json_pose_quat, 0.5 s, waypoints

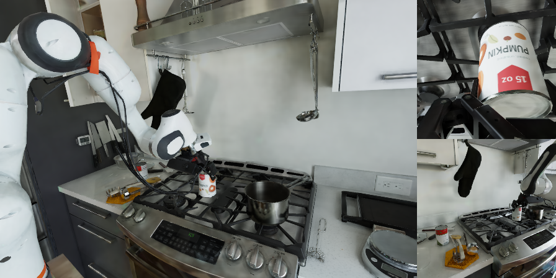R 630 -18 169, 47 -1 -88, 3 100 0, 75. Camera -3 -559 546, 75 61 -24, 62 -78 -7
{"arm": {"position": [0.630, -0.018, 0.169], "rotation": [0.240, 0.013, 0.971, -0.003], "gripper": 0.075}}

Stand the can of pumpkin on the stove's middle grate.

{"arm": {"position": [0.612, -0.039, 0.175], "rotation": [0.242, 0.020, 0.970, -0.005], "gripper": 0.034}}
